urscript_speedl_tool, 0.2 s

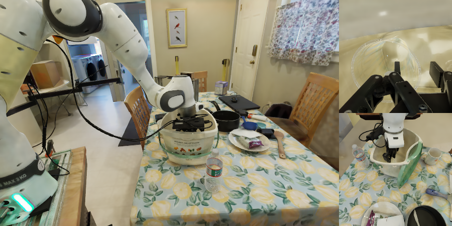R 86 481 639, 14 99 -3, -98 15 16, 45. Camera 577, -3 43 90, 100 6 0

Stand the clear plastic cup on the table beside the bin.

speedl(in_tool([-0.002, 0.001, 0.000, 0.00, 0.00, 0.00]), a=5)
rq_move(118)
